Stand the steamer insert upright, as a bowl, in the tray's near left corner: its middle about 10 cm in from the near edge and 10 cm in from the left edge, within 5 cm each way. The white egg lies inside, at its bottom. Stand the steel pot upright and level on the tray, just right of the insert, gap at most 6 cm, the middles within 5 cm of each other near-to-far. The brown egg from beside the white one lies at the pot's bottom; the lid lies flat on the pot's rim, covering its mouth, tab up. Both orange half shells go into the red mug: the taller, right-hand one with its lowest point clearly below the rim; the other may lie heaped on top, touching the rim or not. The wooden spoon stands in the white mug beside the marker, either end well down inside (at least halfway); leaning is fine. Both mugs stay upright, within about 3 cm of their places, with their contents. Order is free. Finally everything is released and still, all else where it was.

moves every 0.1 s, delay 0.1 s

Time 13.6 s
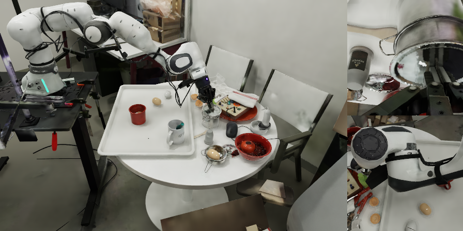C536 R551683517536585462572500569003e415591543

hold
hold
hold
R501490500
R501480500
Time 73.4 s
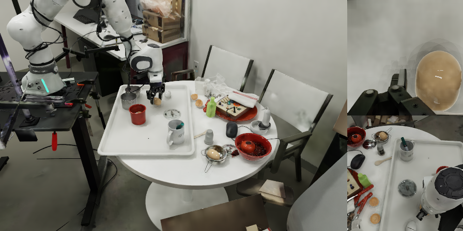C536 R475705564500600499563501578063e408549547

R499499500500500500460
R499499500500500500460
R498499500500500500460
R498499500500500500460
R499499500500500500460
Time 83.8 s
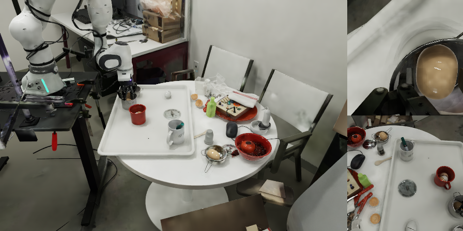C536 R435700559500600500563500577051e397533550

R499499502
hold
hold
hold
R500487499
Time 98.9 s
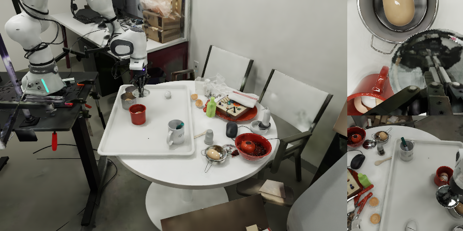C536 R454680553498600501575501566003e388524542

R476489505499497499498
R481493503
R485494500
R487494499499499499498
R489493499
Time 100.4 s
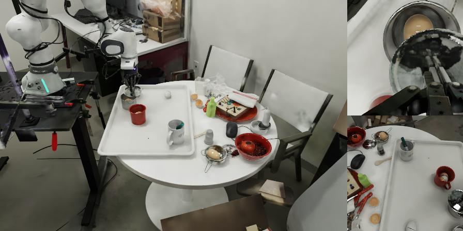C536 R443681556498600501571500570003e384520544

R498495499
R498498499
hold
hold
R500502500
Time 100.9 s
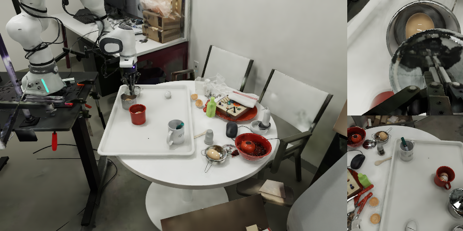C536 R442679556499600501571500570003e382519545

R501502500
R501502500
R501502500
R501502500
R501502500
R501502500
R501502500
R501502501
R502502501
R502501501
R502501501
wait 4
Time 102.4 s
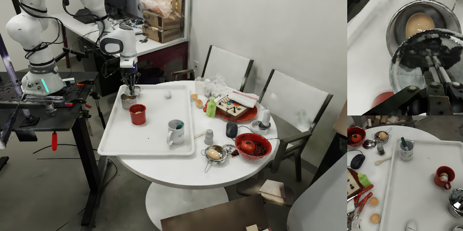C536 R442679556499600501571501570003e383519545

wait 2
R492506504
R486511507
R486511507
R485512507
R486512505
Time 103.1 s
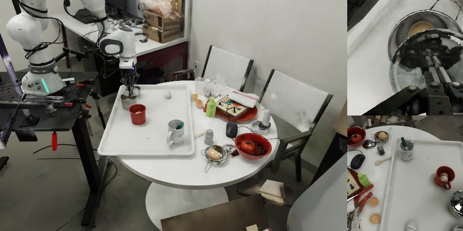C536 R439682558496600500571503570003e384520546

R487512504
R490509503
R493508502
R495507500500500497498
R496508500500500497498
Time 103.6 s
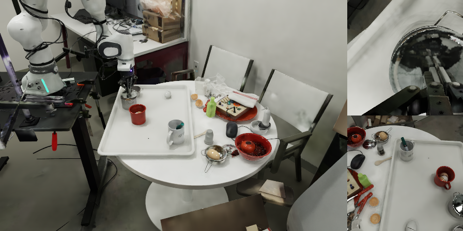C536 R436686559496600500571503570003e387522547

R497509500
R497510500
R498508500
R500506499
R501503499501500497498
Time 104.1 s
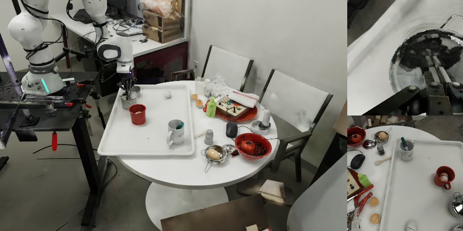C536 R435689559496600499571503570003e389524548

R502501499501500497498
R502500499
R502500499
hold
hold
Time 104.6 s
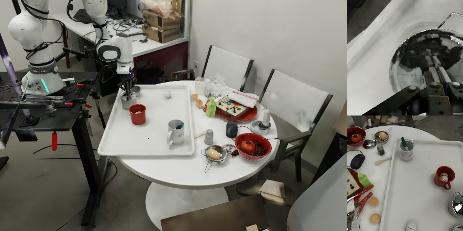C536 R436689559498600500571501570003e389525548

R497500500
R498499500
R498499500
hold
hold
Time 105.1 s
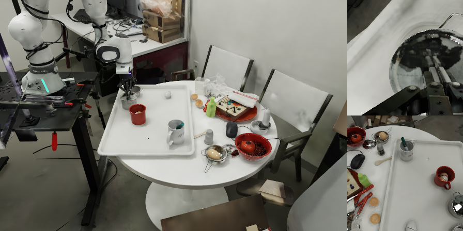C536 R435690559499600500571501570003e390525548

hold
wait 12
R501499500500500500540
R501499500500500500540
R501499500500500500540
R500500500500500500540
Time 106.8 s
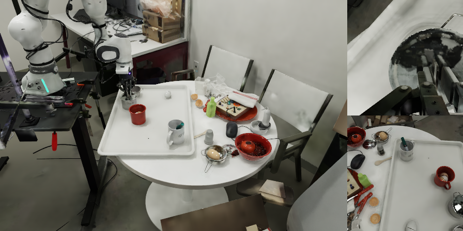C536 R435689559499600500571500570020e389525549

R500500500500500500536
R500500500500501501527
R500500500500501501518
R500500500500501500509
hold
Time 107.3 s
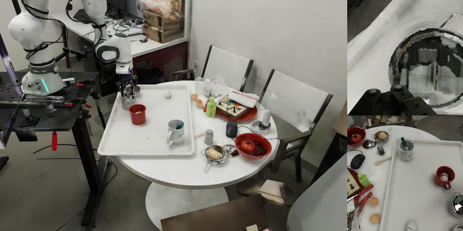C536 R436689559499600500571500570061e389524548

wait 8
R500489501
R500477501
R508467505500505501500
R516460510500510501500
R527466516500515500500
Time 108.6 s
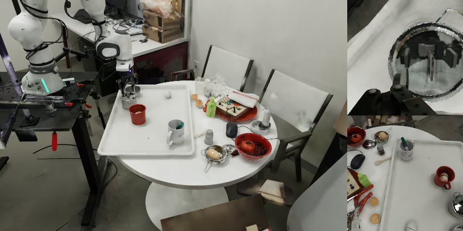C536 R438683560499600500574501567061e385521549

R536475520500518500500
R535486519500517500500
R538495522500518501500
R542500523500520501500
R536505518500516501500
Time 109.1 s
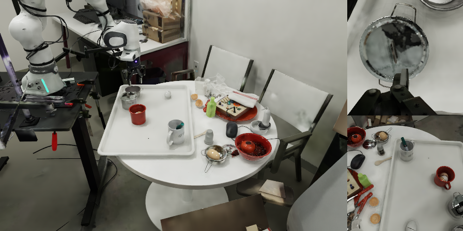C536 R448674565500600500586500551061e381518550

R540510518500518501500
R543513518500520501500
R536514514500516501500
R539515516500518501500
R542516517499520502500
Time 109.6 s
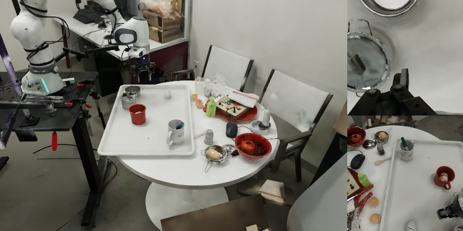C536 R459673572500600501595499530061e385521554

R536515513499516502500
R540517515499517501500
R544519516499520501500
R537518513499516501500
R540521515499517501500
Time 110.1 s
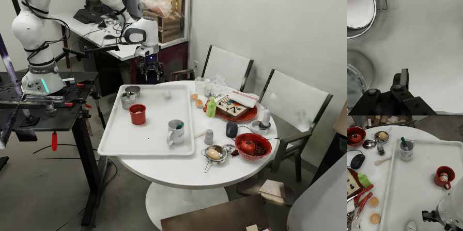C536 R472674578500600501600500505061e391528559

R543523516499518501500
R540523514499516501500
R539526514499515501500
R535528512499514501500
R532529510499512501500
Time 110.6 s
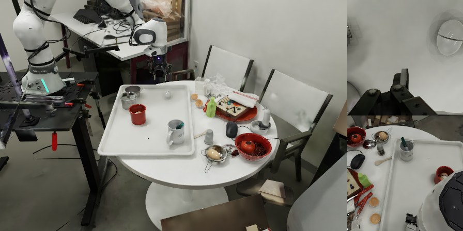C536 R483678584499600501599501486061e397535563

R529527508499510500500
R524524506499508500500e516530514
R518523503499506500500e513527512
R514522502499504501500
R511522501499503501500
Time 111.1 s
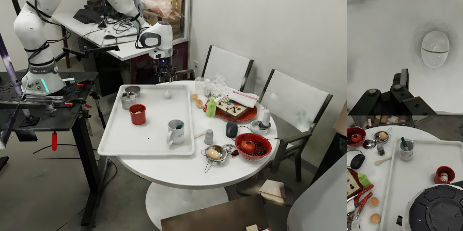C536 R488683586500600501597500477061e401542566

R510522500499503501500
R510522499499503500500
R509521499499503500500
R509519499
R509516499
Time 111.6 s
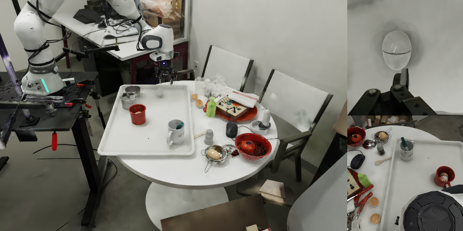C536 R489686586499600501597501475061e402545567

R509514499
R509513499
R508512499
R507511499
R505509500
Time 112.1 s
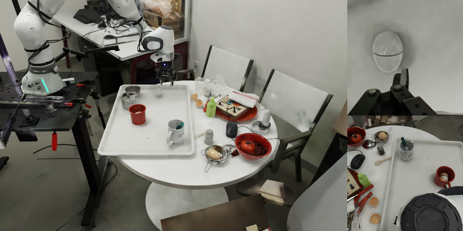C536 R490688586499600500597501474061e403547568

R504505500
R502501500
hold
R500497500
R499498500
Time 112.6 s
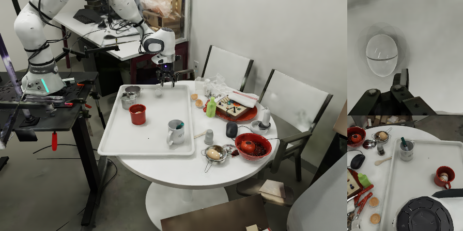C536 R491690586499600500596501474061e404549568

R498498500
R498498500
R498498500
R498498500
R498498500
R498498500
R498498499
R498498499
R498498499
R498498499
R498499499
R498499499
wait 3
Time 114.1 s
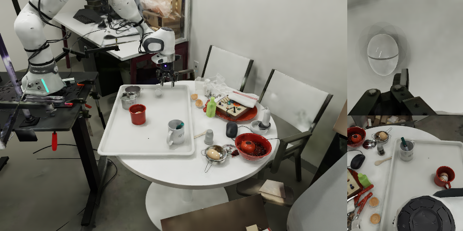C536 R491690586499600500596501474061e404548568

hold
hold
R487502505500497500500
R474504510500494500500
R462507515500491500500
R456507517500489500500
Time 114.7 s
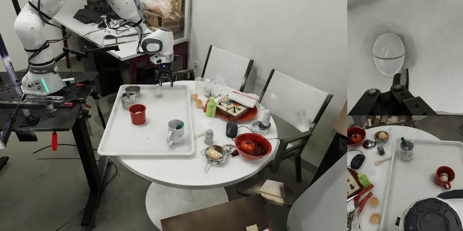C536 R486691588500600500597500476061e403547569

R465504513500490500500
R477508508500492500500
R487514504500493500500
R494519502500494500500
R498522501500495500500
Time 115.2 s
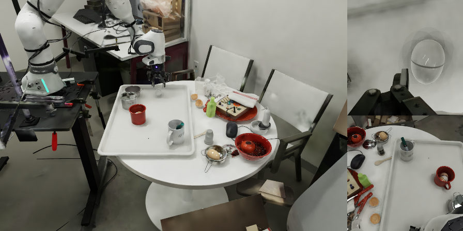C536 R477695591499600499598500481061e401545571

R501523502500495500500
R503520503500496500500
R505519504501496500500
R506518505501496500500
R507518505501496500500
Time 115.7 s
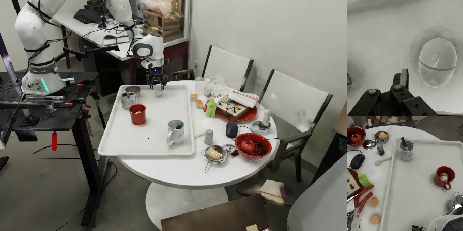C536 R475699590499600499598501482061e402547572

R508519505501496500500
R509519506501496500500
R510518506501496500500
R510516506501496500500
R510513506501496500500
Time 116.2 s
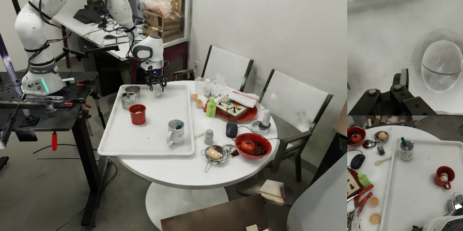C536 R474702590499600499598501482061e403549572

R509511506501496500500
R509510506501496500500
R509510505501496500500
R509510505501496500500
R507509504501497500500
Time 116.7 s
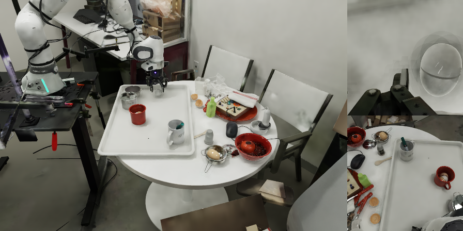C536 R476703591499600499599501484061e403550572

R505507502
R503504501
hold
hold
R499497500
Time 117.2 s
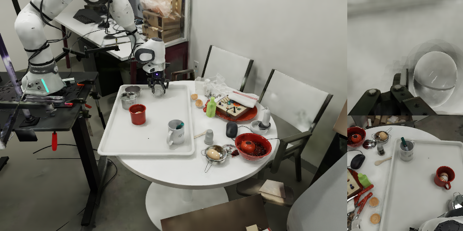C536 R477705591499600500599501485061e405553572

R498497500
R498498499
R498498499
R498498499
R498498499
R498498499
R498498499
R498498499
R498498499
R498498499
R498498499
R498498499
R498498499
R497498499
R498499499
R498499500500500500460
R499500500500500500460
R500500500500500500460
